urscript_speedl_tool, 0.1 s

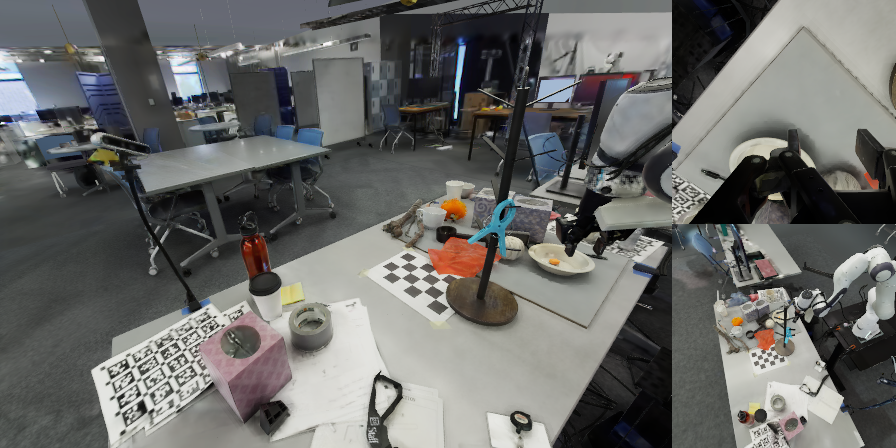R 530 364 515, 15 97 19, -98 12 19, 49. Camera 542, -3 45 89, 100 7 0

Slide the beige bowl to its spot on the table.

speedl(in_tool([-0.174, -0.061, 0.208, -0.08, -0.16, 0.55]), a=5)
rq_move(123)
